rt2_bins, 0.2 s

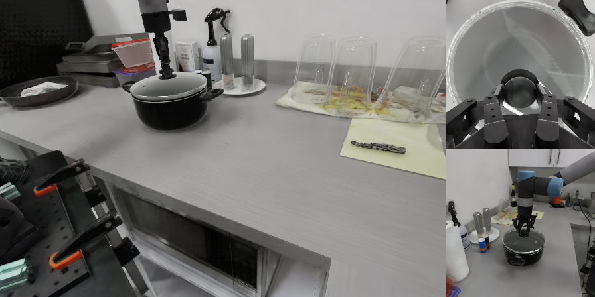R 577 64 167, 0 0 -100, -68 -73 0, 42. Camera 4 -466 352, 72 43 -54, 48 -88 -7

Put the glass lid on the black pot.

0 128 128 128 128 128 128 249
